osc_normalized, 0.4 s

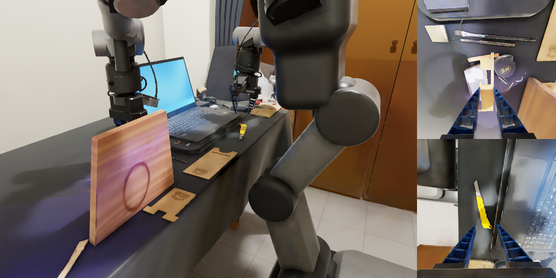R 228 -166 79, 4 7 -100, 99 14 5, 47. L 383 289 79, -1 0 -100, -100 -1 1, 28. Camera -187 821 402, 46 -80 -38, -87 -50 0

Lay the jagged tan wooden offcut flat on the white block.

[-0.042, 0.076, -0.093, -0.066, 0.043, 0.100, 0.09, 0.084, 0.115, -0.045, -0.001, -0.010, 0.127, 0.69]
